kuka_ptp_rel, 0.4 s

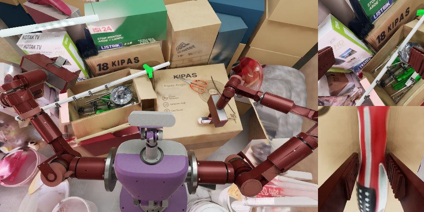R joints 68 47 -32 -113 120 80 138, 326 -334 77, 0 0 -100, -98 -18 0, 31. L joints -58 54 -46 -111 -89 127 -38, 380 376 453, 79 -1 -61, -33 -85 -40, 92. Camera -118 -23 1027, 48 0 -88, 3 -100 1

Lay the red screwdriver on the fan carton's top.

R: PTP_REL {A1 1.08, A2 0.75, A3 -1.93, A4 -0.08, A5 0.56, A6 -1.76, A7 0.05}
R: GRIP(0.0)
